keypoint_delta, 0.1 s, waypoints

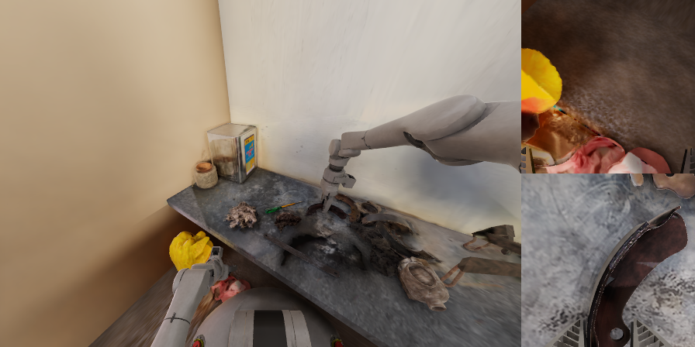R 331 571 560, 0 100 0, -10 0 -99, 36. L -192 842 392, 2 87 50, 100 -2 -1, 119. Base. Camera 604, 0 54 84, 100 0 0

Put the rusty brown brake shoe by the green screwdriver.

R500501499495500464502500535 L500499500 B500500499
